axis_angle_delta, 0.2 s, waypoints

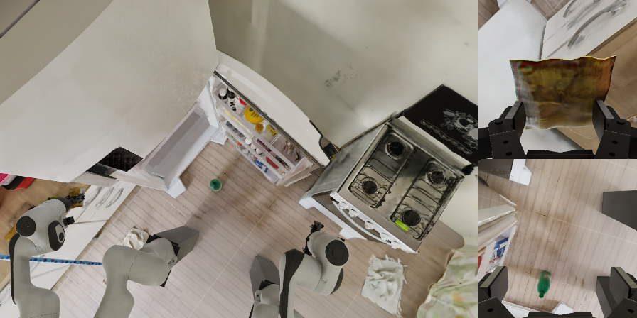R 337 -293 315, 3 1 -100, -100 0 -3, 85. L 124 737 183, 31 19 -93, -54 84 -1, 55. Camera 339 8 1475, 17 7 -98, 36 -93 0

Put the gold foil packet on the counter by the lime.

left position: 1.0 4.2 -2.6; rotation: 0.59 -0.81 0.00 3.5; gripper: 1.6
